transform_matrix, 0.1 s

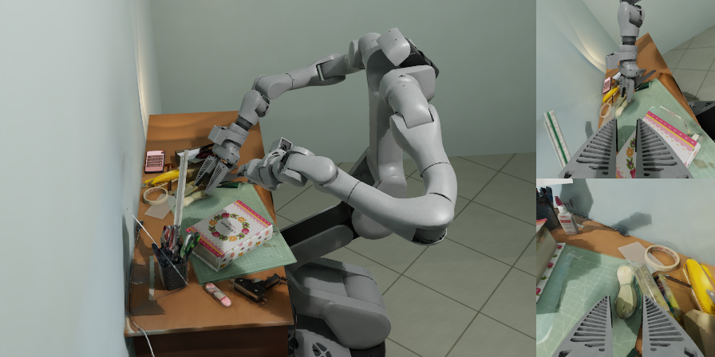R 548 -182 41, 58 39 -71, 56 -83 0, 51. L 420 69 238, 34 -74 -58, -82 7 -57, 31. Camera 510 1569 1261, -9 -82 -56, -99 10 0
right matrix: 0.591 0.557 0.583 0.548 0.398 -0.830 0.389 -0.182 0.701 0.002 -0.713 0.041; gripper: 0.051
left matrix: -0.465 -0.816 0.342 0.420 -0.667 0.069 -0.741 0.069 0.581 -0.573 -0.577 0.238; gripper: 0.031

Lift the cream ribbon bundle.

right matrix: 0.588 0.557 0.587 0.553 0.396 -0.831 0.391 -0.181 0.705 0.003 -0.709 0.038; gripper: 0.052
left matrix: -0.465 -0.817 0.342 0.420 -0.667 0.069 -0.742 0.069 0.582 -0.573 -0.577 0.239; gripper: 0.033
